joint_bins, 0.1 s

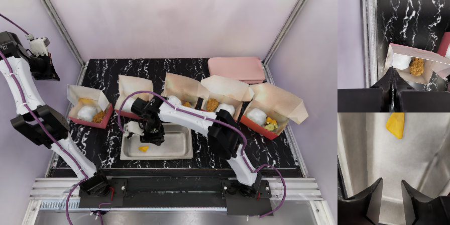R joints 60 127 111 -69 -15 -39, 192 75 75, -18 22 -96, 97 19 -14, 33. L joints 31 118 134 -76 21 23, 410 505 255, 59 -6 -80, 2 -100 9, 0. Camera -118 11 853, 51 2 -86, 1 -100 -1

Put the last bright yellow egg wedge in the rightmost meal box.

133 136 140 126 136 134 135 128 128 128 128 128 128 0
